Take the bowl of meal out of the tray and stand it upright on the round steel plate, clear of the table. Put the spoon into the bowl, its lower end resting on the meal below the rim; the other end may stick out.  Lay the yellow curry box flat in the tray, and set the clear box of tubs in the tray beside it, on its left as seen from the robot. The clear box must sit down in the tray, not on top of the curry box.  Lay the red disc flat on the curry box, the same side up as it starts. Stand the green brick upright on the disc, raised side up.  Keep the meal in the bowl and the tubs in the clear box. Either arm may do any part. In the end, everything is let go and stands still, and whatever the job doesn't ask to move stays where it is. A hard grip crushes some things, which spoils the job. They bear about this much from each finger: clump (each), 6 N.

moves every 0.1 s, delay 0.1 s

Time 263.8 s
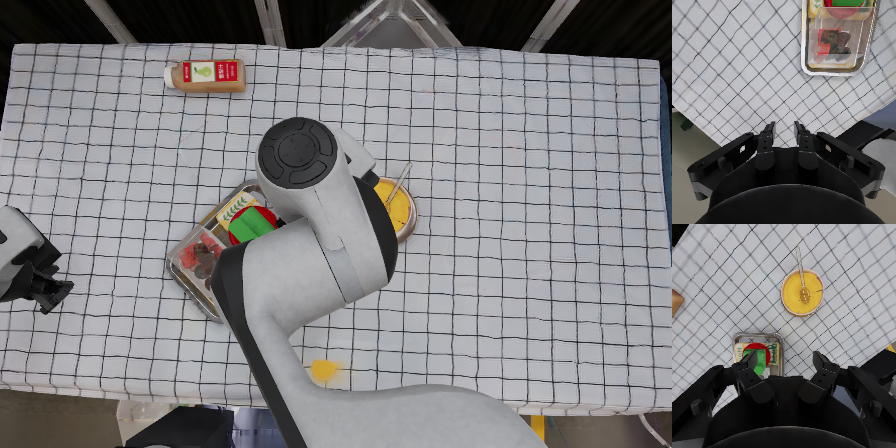C579 R492674282501600500570500429085e535558184 L388682260500600500571500430030e419554167

R499501502
R499501502
R499501502
R499501502
R499501502
R498501502
R498501502
R498501502
R499500502
R499500502
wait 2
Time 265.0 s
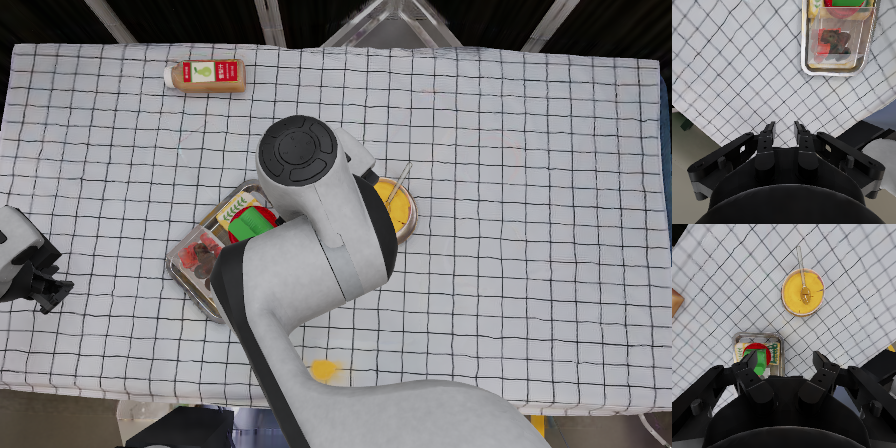C579 R492675282500600500570500429085e535558185 L388682260500600500571500430030e419554167

hold
hold
hold
hold
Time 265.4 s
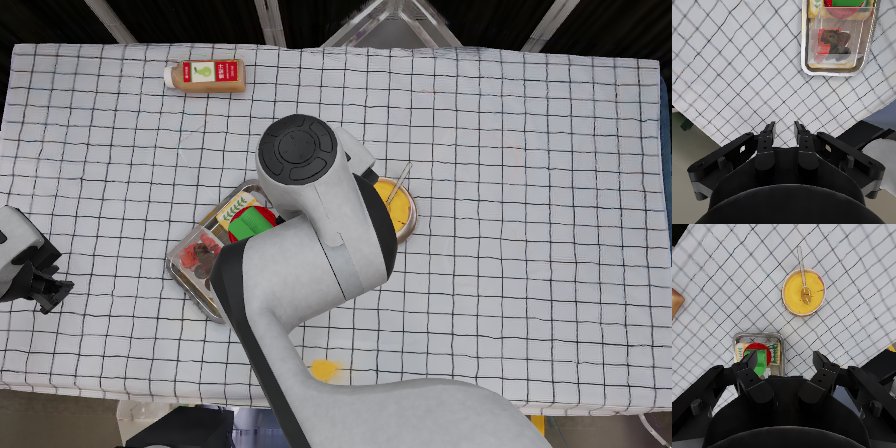C579 R492675283500600500570500429085e535559185 L388682260500600500571500430030e419554167

hold
hold
hold
hold
